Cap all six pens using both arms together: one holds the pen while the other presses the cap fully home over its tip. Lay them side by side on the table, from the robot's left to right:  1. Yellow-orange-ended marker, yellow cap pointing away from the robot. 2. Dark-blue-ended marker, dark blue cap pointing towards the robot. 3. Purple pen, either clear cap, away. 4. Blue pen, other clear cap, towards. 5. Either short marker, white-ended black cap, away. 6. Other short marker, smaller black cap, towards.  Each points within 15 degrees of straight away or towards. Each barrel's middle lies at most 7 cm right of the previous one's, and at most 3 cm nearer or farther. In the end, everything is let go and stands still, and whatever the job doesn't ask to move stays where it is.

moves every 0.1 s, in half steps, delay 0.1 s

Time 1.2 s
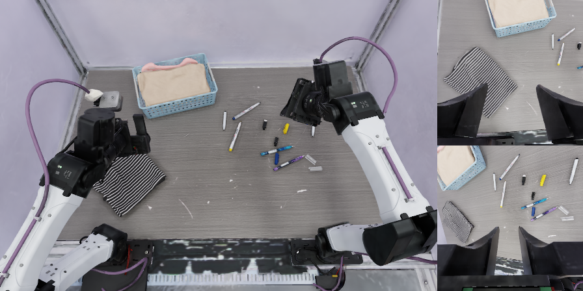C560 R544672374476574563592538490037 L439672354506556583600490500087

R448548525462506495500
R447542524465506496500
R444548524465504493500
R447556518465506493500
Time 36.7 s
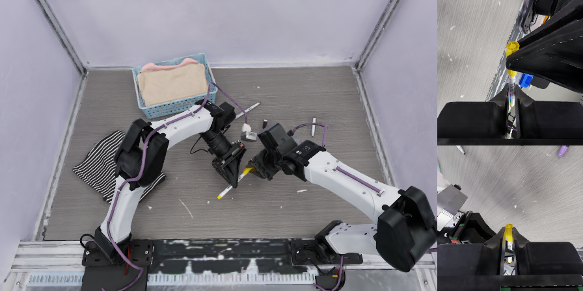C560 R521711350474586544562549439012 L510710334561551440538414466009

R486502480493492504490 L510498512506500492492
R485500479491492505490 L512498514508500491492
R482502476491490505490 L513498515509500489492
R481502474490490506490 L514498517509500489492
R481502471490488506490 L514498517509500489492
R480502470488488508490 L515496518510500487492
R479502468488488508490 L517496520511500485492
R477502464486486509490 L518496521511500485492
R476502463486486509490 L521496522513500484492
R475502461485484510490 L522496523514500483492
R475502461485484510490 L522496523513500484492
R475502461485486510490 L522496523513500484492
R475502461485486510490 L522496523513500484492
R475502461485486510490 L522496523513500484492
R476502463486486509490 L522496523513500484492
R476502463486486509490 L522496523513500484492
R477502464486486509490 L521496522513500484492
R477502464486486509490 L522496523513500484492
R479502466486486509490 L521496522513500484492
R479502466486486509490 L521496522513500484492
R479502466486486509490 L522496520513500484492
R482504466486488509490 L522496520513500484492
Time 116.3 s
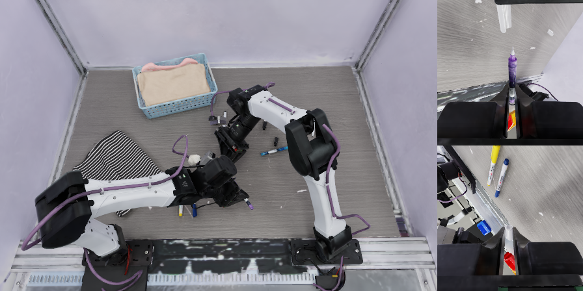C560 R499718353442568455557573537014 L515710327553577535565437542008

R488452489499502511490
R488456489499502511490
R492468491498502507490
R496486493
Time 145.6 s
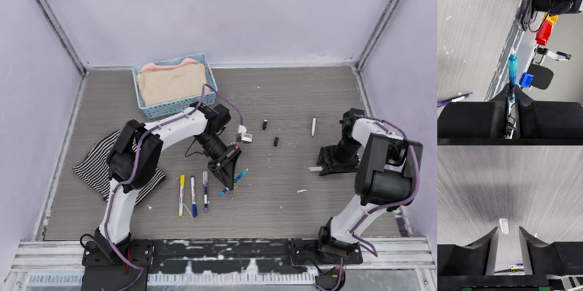C560 R583735357500600496503496400038 L507709332563550441537414466008

R495526512506498500500
R495524512506498500500
R493524511
R493524511
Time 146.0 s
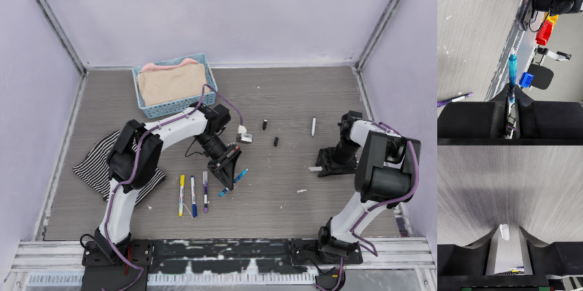C560 R583738357500600497503497400038 L507710332563550441537414466008

R495524510
R495524512
R493524511
R493524511504498499462
R493524511504498499462
R494524502502496499474
R496524501500496500487
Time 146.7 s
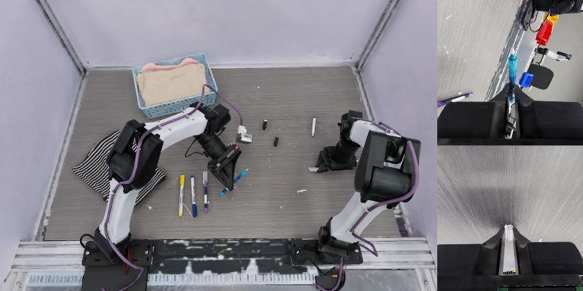C560 R583738359500600499503499400014 L507710332563551441537414466008

R496524501500496500487
R496524501500496500487
R496524501
R496524501
R496524501
R496524501
R496510501
R496498501
R494470502
R493442504
R473414518510486502490
R453388534521476503490
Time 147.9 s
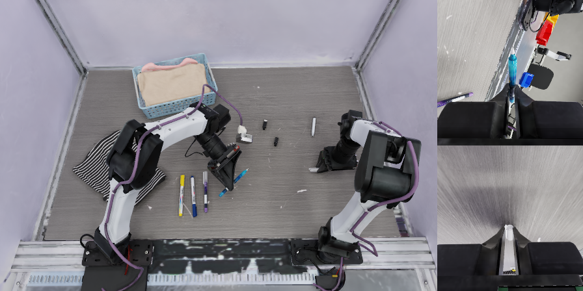C560 R583737358499600497503497400014 L507710332563551441537414466008

R430392541532466507490
R414406538533460511490
R427436525526466512490
R423446523524464513490
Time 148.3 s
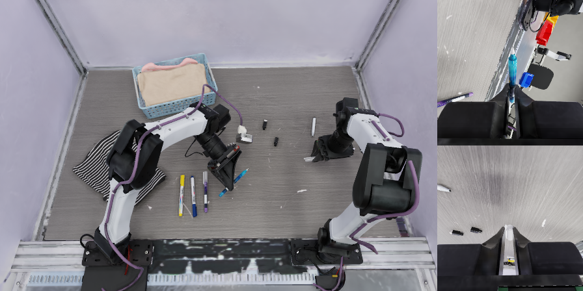C560 R575725363498600509516509402014 L507710332563551441537414466008

R415448527530462514490
R427450528529466512490
R418448527534464513490
R413452521536462514490
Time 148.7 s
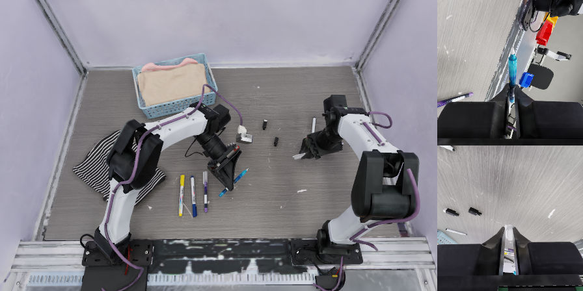C560 R565721365493599515529517406014 L507710332563551441537414466008

R422458519533466514490
R411460510531464515490
R409462506533464517490
R412464501531464515490
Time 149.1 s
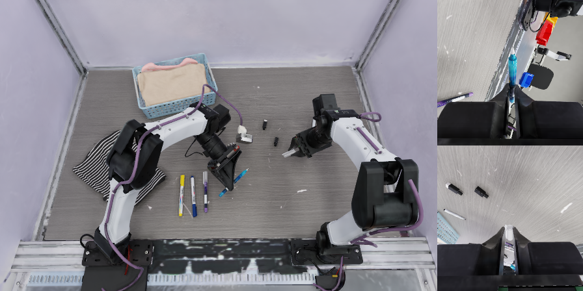C560 R555718366487596524541528413014 L507710332563551441537414466008

R406462491530464517490
R407460489530466517490
R409462485530468517490
R418466480526476515490
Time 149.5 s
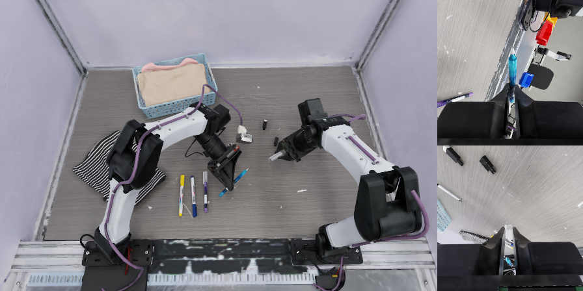C560 R544716362478593530552537423014 L507710332563551441537414466008

R432468481523482515490
R443470485519488513490
R457472492516492513490
R462476495513496510490
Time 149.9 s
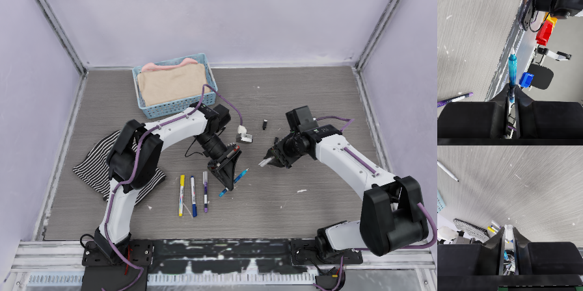C560 R535715358473590533557543430014 L507710332563551441537414466008

R468478496511496509490
R468478496512496508490
R473478499512498508490
R475478498512498508490
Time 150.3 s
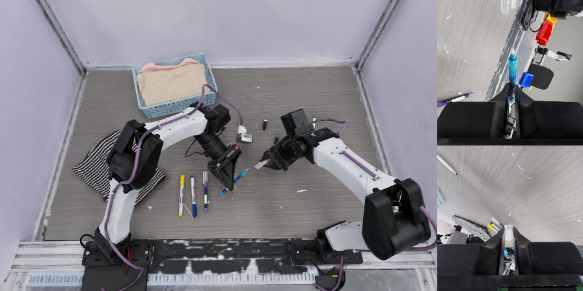C560 R532715356471590533557544431014 L507710332563551441537414466008

R475476498512498508490
R472476498511498507490
R476478499511496507490
R480478504511496507490
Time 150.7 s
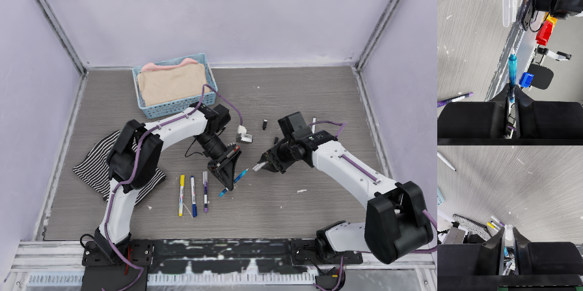C560 R530714354471590533557544431014 L507710332563551441537414466008

R485480507511498507490
R485480507511498507490
R485480507511496507490
R485478507511496507490
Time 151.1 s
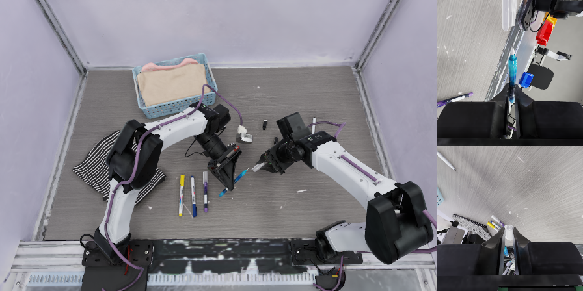C560 R530714354471590533557544430014 L507710332563551441537414466008

R487480506511496507490
R488486505507496505490
R494494502
hold
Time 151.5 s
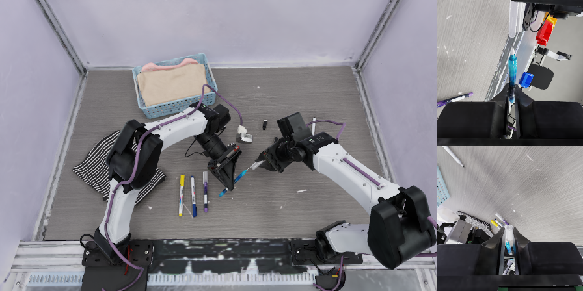C560 R528712355469587537556549433014 L507710332563551441537414466008

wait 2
L503500497
L503500495500502500493
L504502492
L507502489
L505502490
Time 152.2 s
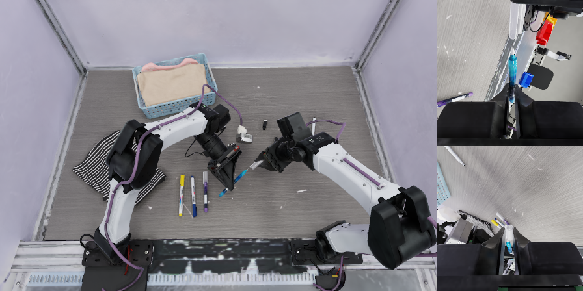C560 R528712355468587537556549434014 L506710332562551440537414466008

L506500492
L505496496
L504496499
L504496499
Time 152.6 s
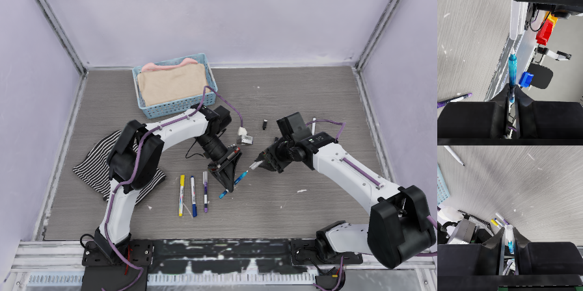C560 R528712355468587537557549434014 L507710331562551440538414466008

L503496497
L503496497
L503496497
L503496497
hold
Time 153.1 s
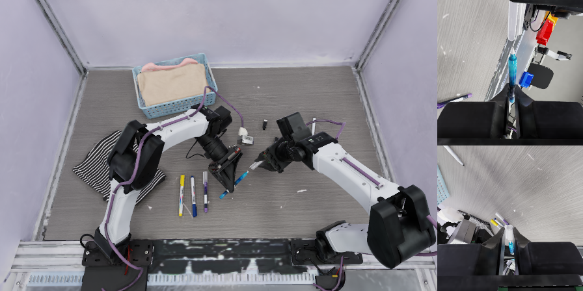C560 R528712355468587537557549434014 L507710331562551440537414466008

hold
L500496500
L500496500
L500496500
L500496500
L501494502
L501494502
L501494502502502499493
L500494500
L502492499
L502492499
L502492499
L502492499
L500494500
L501494502
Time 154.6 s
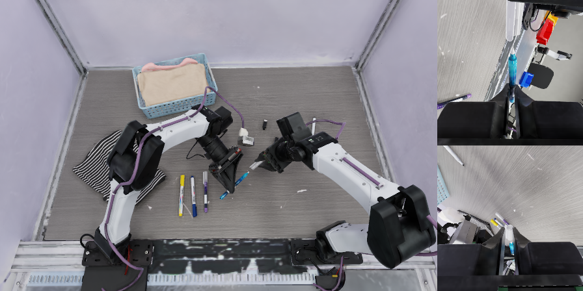C560 R528712355468587537557549434014 L507710331562551440537414466008

L501496502
L503496503
hold
hold
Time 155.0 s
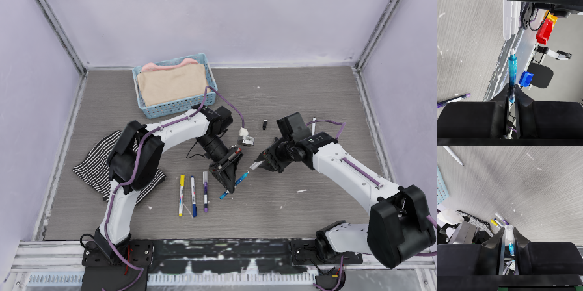C560 R528712354468587537557549434014 L507710330562551440537414466008

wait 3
R493498498
R488498492502496499490
R484498490500494500490
R480498486500492500490
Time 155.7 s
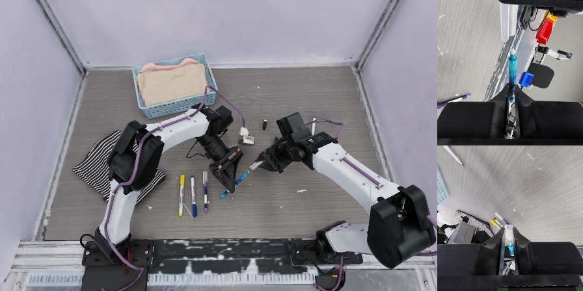C560 R528712354468587536557549434014 L507709331562551440537414465008

R484498490500494500490
R484498490501494502490
R483498489501494502490
R484498490501494502490
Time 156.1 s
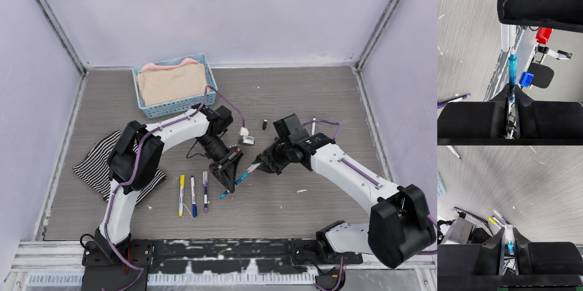C560 R526712353467588535559548435014 L507709331562551440537414465008

R485498492
R488498495 L503502503
R488498495 L503502503
R488498495 L503502503
R488498495 L503502503
R488498495 L503502503
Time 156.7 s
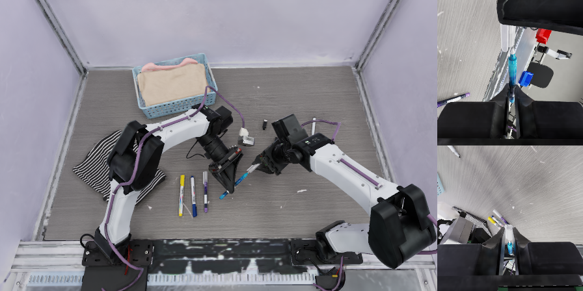C560 R526712352468588536560548436014 L507709330561551439537414466008

R489496493 L503502503
R490496495 L503500503
R490496495 L503500503
R492496496 L503500503
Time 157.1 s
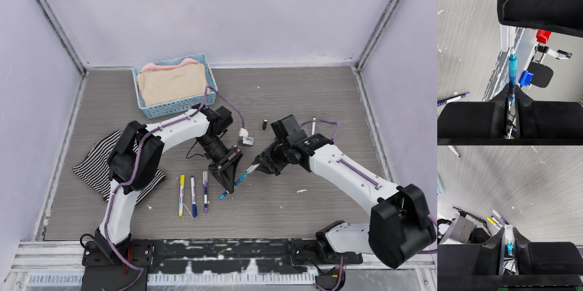C560 R525712352468588536561548437014 L507709330561551439538414466008

R492496496 L503500503
R492496496 L503500503
R492496496 L503500503
R492496496 L503500503
R493496495 L503500503
R493496495 L503500503
R493498495 L503500503
R495498497 L503500503
R495498497 L503500503
R495498497 L503500503
R495498497 L503500503
R495498497 L504500502
R495498497 L504500502
R495498497 L504500502
R500498500498500501490 L503500503
R504498505498504501490 L503500503
R504498505 L503502503
R509498508 L503500503
R515498511498508501490
R515498511498508501490
R517498514498508501490
R520498514498510501490
R519498516500510500490
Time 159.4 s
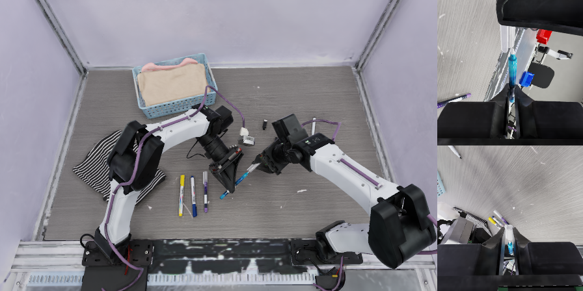C560 R526712353467587536559549436014 L507710331561551440537414465008

R517500514502508499490
R516500513500508497490 L497500497
R516500513500508497490 L497500497
R516500513500508497490 L497500497
R516500513500508497490 L497500497
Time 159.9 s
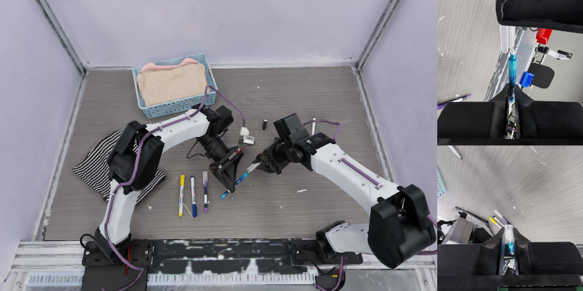C560 R526712353466587536558549435014 L508709331562550440536414465008

R516502513502508496490 L497500497
R519504513503508495490 L496500495
R524506519507510489490 L494500492495500507493
R524506519507508489490 L492500491495500507493
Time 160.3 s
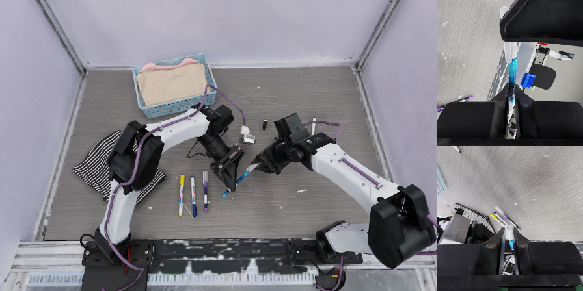C560 R525711352463587533557550435014 L508710332563551441535414463008

R521506516507508489490 L492500491495500507493
R520506514507506489490 L494500492495500507493
R515506511505504490490 L494500492495500507493
R511504507504504492490 L494500492497500505493
R505502503 L496500495
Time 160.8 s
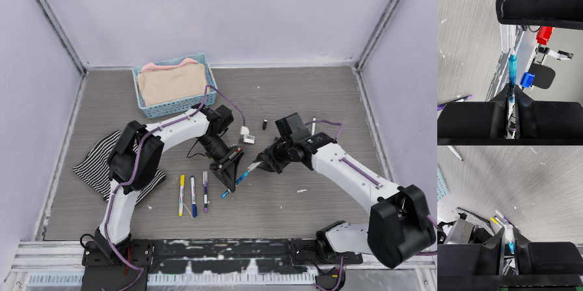C560 R527712354466587536557549434014 L508709331562551440535414464008

L497502497
hold
hold
hold
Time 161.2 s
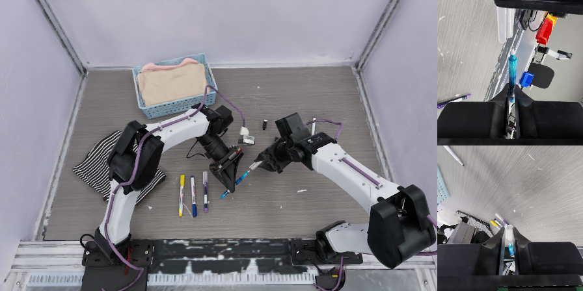C560 R528712354469587537557549434014 L508709331562550440536414465008

hold
L498504501
L497506503
L495506504498500501493
L495508507
L495508507
L495508507
L498508507
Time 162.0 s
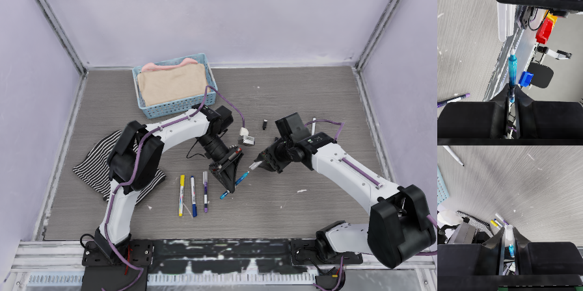C560 R528712355469587537557549434014 L507709330561551439537414466008

L498510507
L498510507
L498510507
L500508506
L500508506
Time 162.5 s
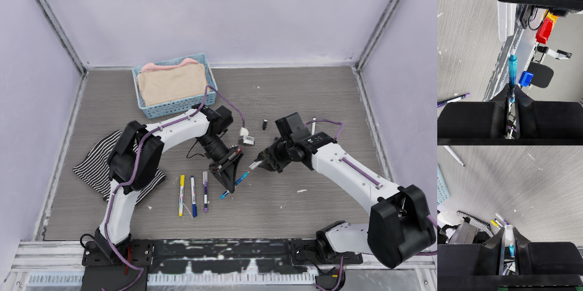C560 R528712355469587537557549434014 L507709330561550439537414465008

L500508503
L498506501
L498504501
hold
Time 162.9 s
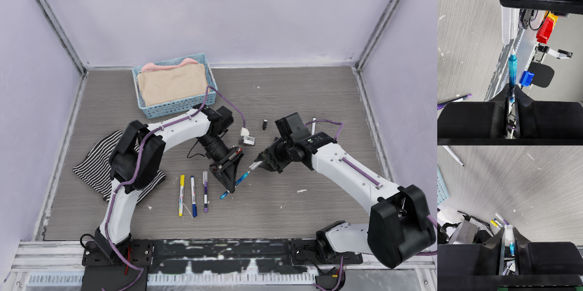C560 R528712354469587537557548434014 L508710331561550439536414465008

hold
R496500495500496500490
R491500492500494500490
R485500489500492500490
R483500486501490502490
R485500489501492502490
R485500489500492500490
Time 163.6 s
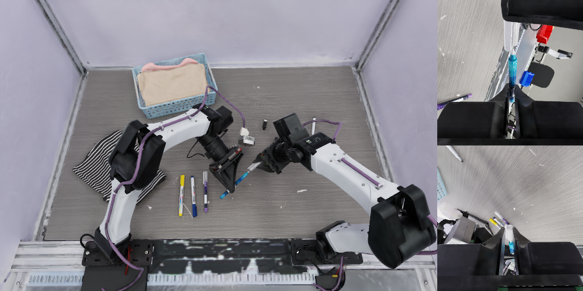C560 R526712353468587536558548435014 L507710331561550439536414465008

R484500487500492500490
R485502489500492500490
R492502494
R497502497
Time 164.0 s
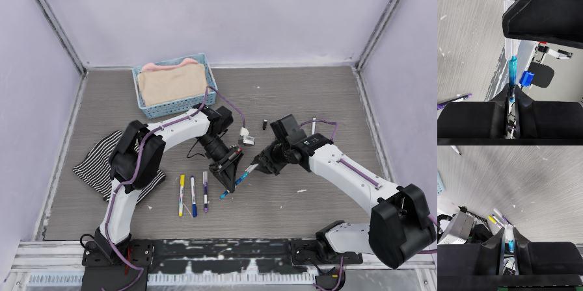C560 R525712352467587536560549437014 L507710331561550439536414465008

R497502497
R497502497
R497502497
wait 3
R495502494
R492502494500496500490
R489502491500494500490
R489502491500494500490
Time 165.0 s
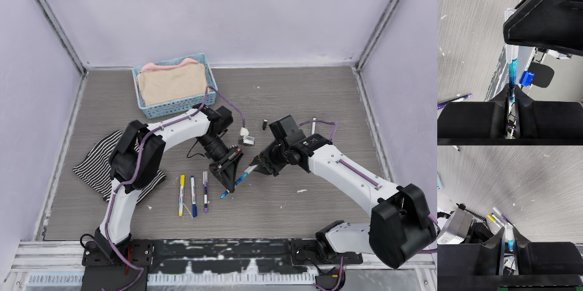C560 R524712351466587535561548438014 L507710331561550439536414465008

R487502490501494502490
R488502489501494502490
R488502489498494501490 L501500502
R488502489498494501490 L504500505503498497493
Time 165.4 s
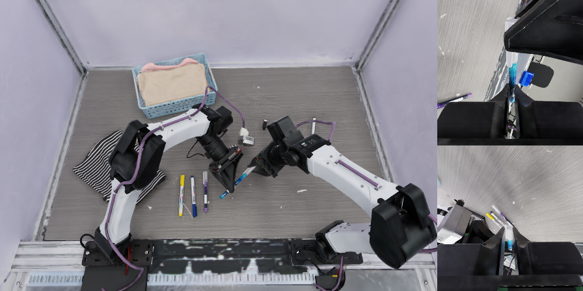C560 R522712350466588534563548439014 L507710331561550439537414465008

R488502486497494503490 L505500506
R487500485495494504490 L508500509506498495493
R487500482494492505490 L508500509506498495493
R485500479494492505490 L509500511508498494493
R483500477492492506490 L510500512506498492493
R482500473491490508490 L513500515508498491493
R481500471491490508490 L514500517509498489493
R480500470489488509490 L515500518509498489493
R479500468489488509490 L517498520511498488493
R477500464488488510490 L518498521511498488493
R476500463488486510490 L519498523512498487493
R474500459486486512490 L521498524514498486493
R474500459486486512490 L521498524514498486493
R475500461486486512490 L521498524514498486493
R475500461486486512490 L521498524514498486493
R476500460486486512490 L521498524514498486493
R475500461486486512490 L521498524512498487493
R476500463486486512490 L521498524512498487493
R478500461486488512490 L519498523512498487493
R478500461486488512490 L521498524512498487493
R478500461486488512490 L521498524512498487493
R478500461486488512490 L521498524512498487493
R478500461486488512490 L521498524514498486493
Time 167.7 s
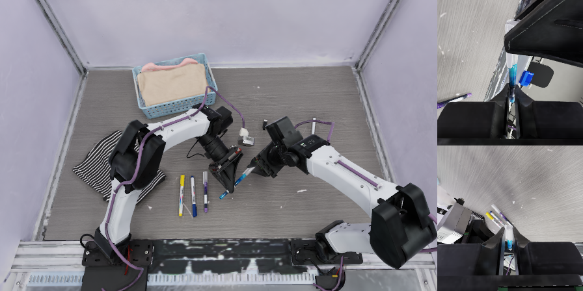C560 R522712350466588534563548440014 L507710331561551439537414466008

R478500461486488512490 L521498524512498487493
R478500461486488512490 L521498524512498487493
R479500463486488512490 L521498524512498487493
R479500463485488510490 L521498524512498487493
R500500500500500500490 L500500500500500500493
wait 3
R497500497 L503500503
R496500493497498503490 L504500505502500499493
R495500491 L505500506503500497493
R494500490495496504490 L506500508
R492500488495496504490 L508500509503500495493
R490500485494496505490 L509500511505500493493
R490500482494494505490 L510500512506498492493
R489500481492494506490 L510500515506498492493
R488500479492492506490 L511500517508498491493
R486500478491492508490 L513500518509498489493
R484500474491492508490 L514498520509498489493
R484500472489490509490 L515498521511498488493
R483498470489490509490 L517498523511498488493
R481498469488490510490 L518498524512498487493
R479498466488488510490 L519498526514498486493
R479498463485488510490 L520498527514498486493
R479498463485488510490 L520498527514498486493
R480498464485488510490 L519498526514498486493
R482500466486490509490 L518498524512498487493
R482500466486490509490 L518498524512498487493
R483498467486490509490 L518498524512498487493
R483498467486490509490 L518498524512498487493
R482500466486490509490 L518498524512498487493
R482498466486490509490 L518498524512498487493
R483498467486490509490 L516498526512498487493
R483498467486490509490 L516498526512498487493
R483500467486490509490 L516498526514498486493
